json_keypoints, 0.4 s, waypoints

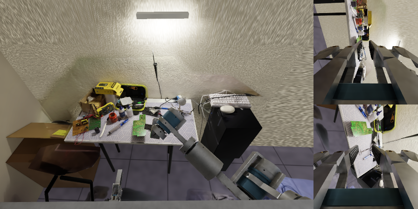R 586 23 270, 66 7 -75, 75 -17 64, 38. L 365 201 161, 100 3 -8, 8 0 100, 19. Base. Camera 48 3 953, 73 0 -69, -1 -100 -1
{"right": {"points": [506.8, 14.9, 360.4, 563.8, 28.0, 251.6, 607.5, 17.9, 288.9]}, "left": {"points": [245.7, 197.9, 171.5, 366.8, 201.4, 180.7, 363.6, 201.2, 142.2]}, "base": [0.0, 0.0, 0.000]}

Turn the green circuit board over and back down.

{"right": {"points": [506.9, 14.8, 360.4, 564.2, 27.9, 251.9, 607.2, 17.9, 288.6]}, "left": {"points": [245.5, 197.8, 171.3, 366.7, 201.4, 180.3, 363.5, 201.3, 142.3]}, "base": [18.7, -6.2, 0.003]}
